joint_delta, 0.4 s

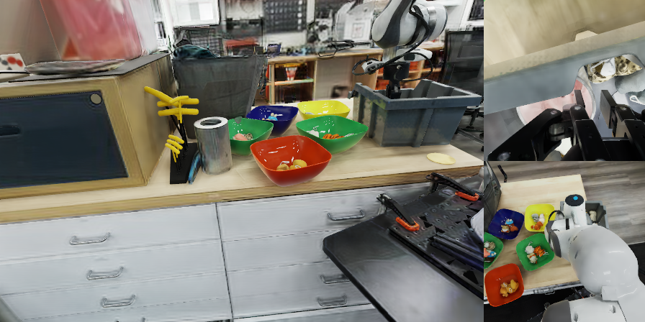R joints -25 16 -1 -129 -5 142 111, 469 -235 99, -8 0 -100, 71 -70 -5, 23. Camera -98 578 398, 82 -33 -47, -41 -91 -7

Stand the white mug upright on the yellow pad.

R500507498498495515503477
